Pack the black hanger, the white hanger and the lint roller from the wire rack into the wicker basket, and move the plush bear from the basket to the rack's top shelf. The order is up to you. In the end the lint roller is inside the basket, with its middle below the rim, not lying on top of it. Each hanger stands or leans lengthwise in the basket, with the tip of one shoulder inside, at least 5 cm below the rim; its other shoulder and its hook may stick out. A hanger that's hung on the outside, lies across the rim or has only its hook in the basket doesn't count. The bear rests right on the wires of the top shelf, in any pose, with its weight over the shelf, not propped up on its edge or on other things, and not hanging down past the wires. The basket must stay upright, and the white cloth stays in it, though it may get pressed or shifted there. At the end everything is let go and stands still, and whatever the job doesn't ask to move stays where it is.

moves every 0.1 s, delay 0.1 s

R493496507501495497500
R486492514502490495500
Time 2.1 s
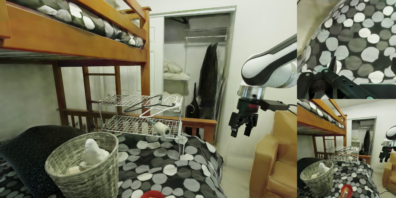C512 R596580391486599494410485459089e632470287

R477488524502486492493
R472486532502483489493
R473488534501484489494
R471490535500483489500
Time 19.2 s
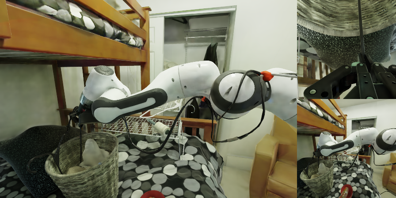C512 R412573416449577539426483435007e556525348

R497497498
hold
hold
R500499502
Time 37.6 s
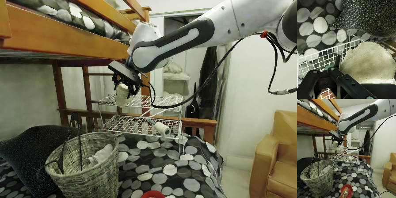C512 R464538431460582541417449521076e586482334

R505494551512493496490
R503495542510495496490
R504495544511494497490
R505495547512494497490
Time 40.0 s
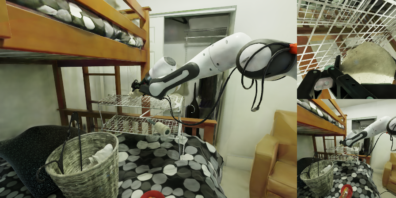C512 R480547486450557565414458470076e585500358

R499506509506499498490
R498506509506499498490
R497505508505499498490
R497504506504499497490
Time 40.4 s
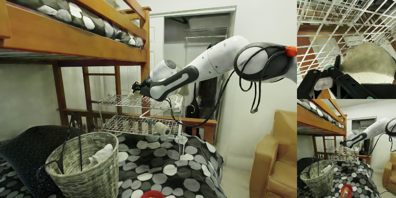C512 R480548488449555566414460468076e584502359

R497503504503500497490
R498503504503500498490
R498503503502500498490
R498502503502500498490
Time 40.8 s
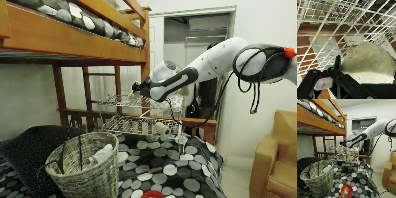C512 R480549489449555566414461467076e584503360

R498502503
R498502502
hold
hold
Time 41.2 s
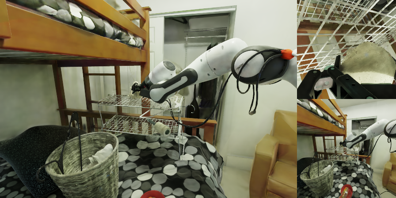C512 R479550489450555567414463466076e583504360

hold
hold
hold
hold
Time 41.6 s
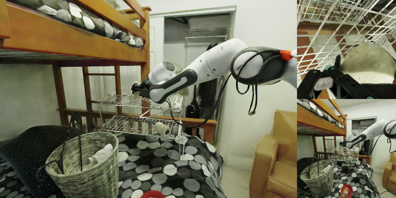C512 R479550489450555567414463466076e583504360

hold
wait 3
R501499499500500500514
R501499499500500500514
R501499499500500500514
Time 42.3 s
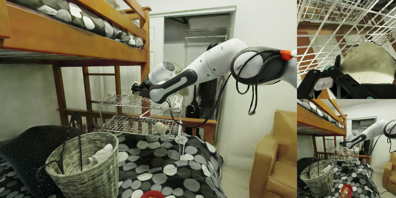C512 R479550490450555567414462467083e583504360

R501499499500500500506
hold
hold
hold
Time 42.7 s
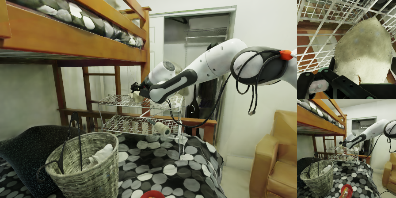C512 R479549490450554568414462467089e583504360

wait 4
R507493491
R513487482
R524472469
R533461457
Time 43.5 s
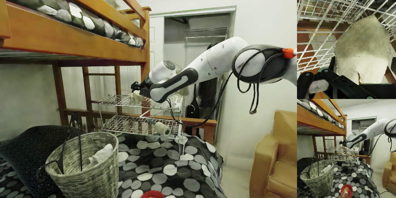C512 R481546488450554568414462466089e585500357

R529469462
R522482470
R513497479
R506507487
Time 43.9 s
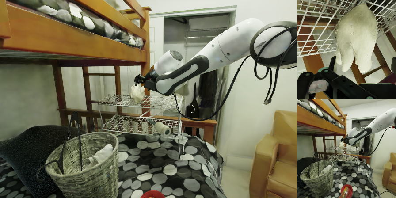C512 R487536481450553569414462467089e589491351

R503510493
R501507496
R500503497
R499499498
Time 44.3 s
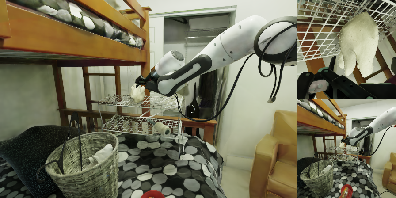C512 R488539478451555568413463467089e590489350

R499497499
R500497499
R500498500
hold
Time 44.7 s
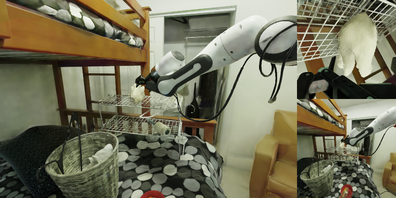C512 R488538478450555567414462467089e591489350

hold
hold
R500501501512487483500
R500500501524474468500
R500500502533464456500
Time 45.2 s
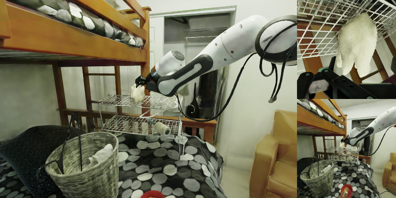C512 R487538477450554567414477455089e592489350

R502501503537460450500
R501502505538459448500
R500504506539458446500
R499505507539458446500
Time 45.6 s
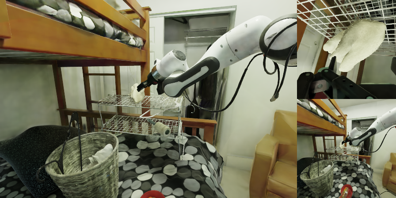C512 R488537476449554568439533428089e596489352

R498504508539458446500
R498503511539458447500
R498501512540458447500
R498500514540458447500e505512516
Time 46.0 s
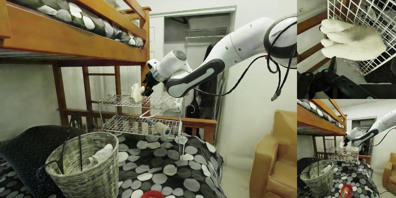C512 R488538475449554567504579439089e600489354

R499500515540459447500e504513515
R498502508526473458494
R497504501513487469494
R496504494503500476486
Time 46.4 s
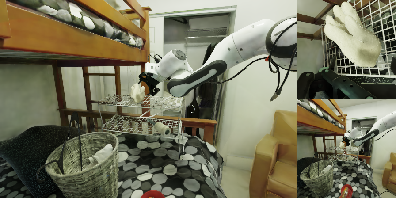C512 R489539475451556567561577480085e602490356

R495503488498506478491
R495501483496509478485
R495499480496510477492
R498501478496511477485
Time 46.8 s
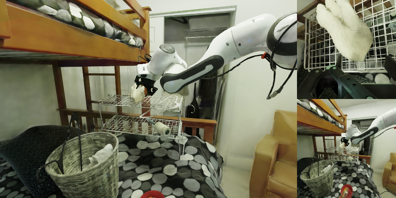C512 R487541468470567568578558477065e597488352

R501505477496511478491
R504510475497512478486
R508515474498512478492
R510518472499512478490
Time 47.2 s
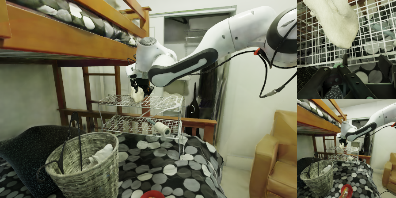C512 R487544459491574567586539468052e592488349

R510520472499512479500
R506515482499510485500
R504514485499509487500
R503514488499509488500
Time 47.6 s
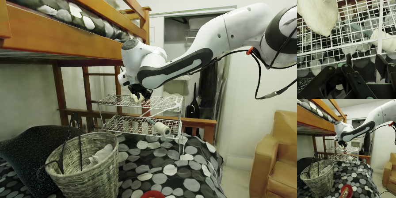C512 R490548448513574566590520461045e586488345

R502515489499509488500
R498513492499507491500
R496512493499507493492
R496511495499507494492
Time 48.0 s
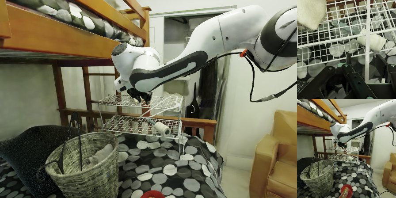C512 R492551443525572565589509456044e582490345

R497510496499507494494
R496509496499506494500
R495509496499506495500
R495509495498506495500
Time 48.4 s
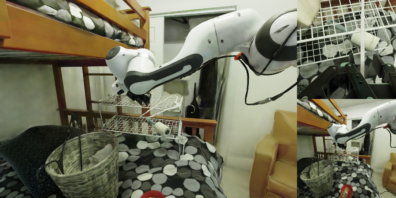C512 R493553441533570564588502453036e578493345

R496509495498505495500
R496508497498505496500
R495507500499504497500
R495505502499503498500
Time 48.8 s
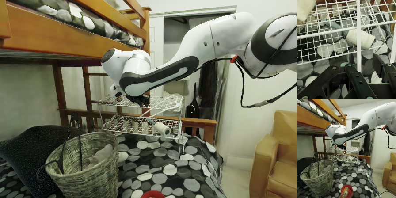C512 R493554439537569562587499450036e576495345

R496505502
R496504502
R496504502
R495503501
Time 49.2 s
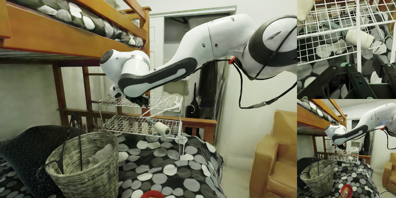C512 R493556439538568562586498449036e574496345

R496501502
R497498502
R499497502
R501497500
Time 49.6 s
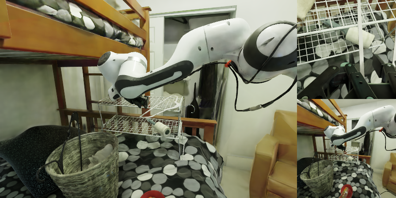C512 R492556439539569561586497448036e572498345

R501499499
R501500498
R501501498
R501501498
R501501498
R501501498
R501501498
R501501498
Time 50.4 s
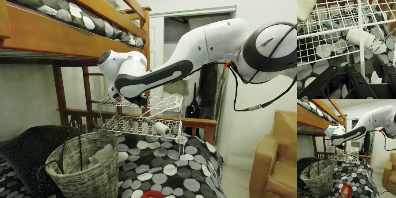C512 R491556440539569561586497448036e572498346

R501500498
hold
hold
hold
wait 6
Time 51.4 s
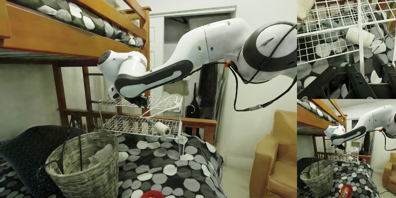C512 R492556439539569561586497448036e572498345

hold
hold
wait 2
R507509509
R512515515
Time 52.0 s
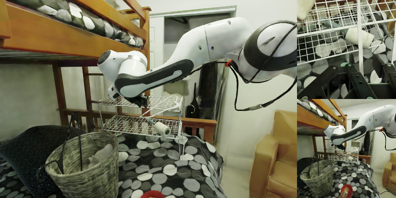C512 R492556439539569561586497448036e573498345

R514519518
R510516516
R506514514501499502495
R503511512502499502495
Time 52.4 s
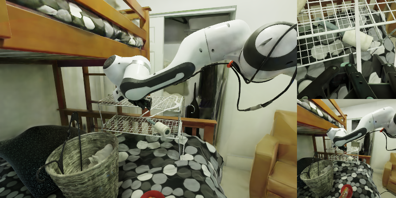C512 R497561443541569560585495448036e574498347

R501510511502499502495
R500508510
R500507510
R499507510
